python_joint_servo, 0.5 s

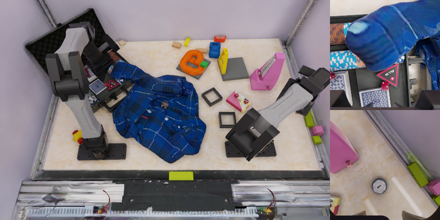R joints -53 51 42 -50 -9 -15, 130 -450 116, 44 -31 -84, -58 -81 0, 64. L joints 5 104 84 -69 15 59, 316 328 103, 4 -25 -97, -81 -58 11, 35. Camera -325 20 950, 48 2 -88, -1 -100 -3
right.servo_j([-0.927, 0.887, 0.734, -0.876, -0.164, -0.260])
right.gripper.move(0.064)
left.servo_j([0.093, 1.810, 1.474, -1.211, 0.255, 1.025])
left.gripper.move(0.035)

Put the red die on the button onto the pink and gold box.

left.servo_j([0.080, 1.868, 1.395, -1.117, 0.285, 1.021])
